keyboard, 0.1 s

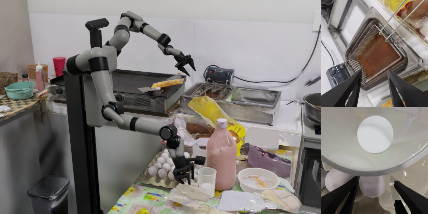R 129 845 1344, 40 90 -14, -31 -1 -95, 55. L 182 521 2024, 62 78 -5, -75 58 -34, 45. Camera 888, 0 34 94, 100 0 0

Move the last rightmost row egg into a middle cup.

R> r1 x15
